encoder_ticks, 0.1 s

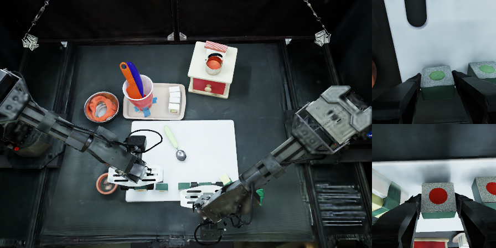R joints 33 30 2 -19 71 -47, -165 -89 34, 38 0 -93, 1 100 1, 37. L joints -22 17 18 -1 52 -113, -159 110 34, -1 -2 -100, 0 -100 2, 37. Camera -309 -28 843, 40 -1 -91, -2 -100 0
2422,2384,2071,1828,2860,1508,37,1801,2240,2253,2041,2644,767,37

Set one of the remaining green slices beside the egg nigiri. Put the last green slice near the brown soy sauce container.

2426,2390,2078,1828,2858,1510,0,1796,2249,2259,2042,2638,763,0
